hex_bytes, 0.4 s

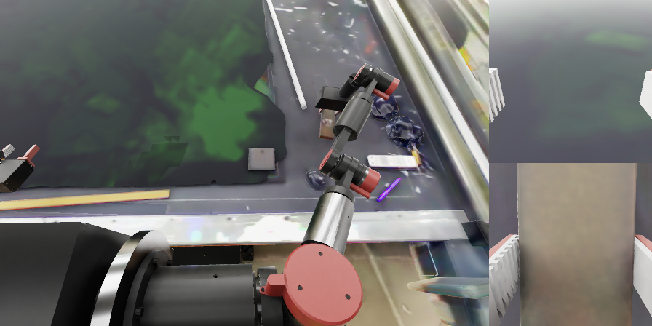R 339 703 570, 7 94 33, 98 0 -20, 52. L -718 617 347, -4 33 94, 100 5 2, 70. Camera 759, 0 90 43, 100 0 0

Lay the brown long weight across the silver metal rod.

81A7FE7EF81483D81DD5C800800800800800800000
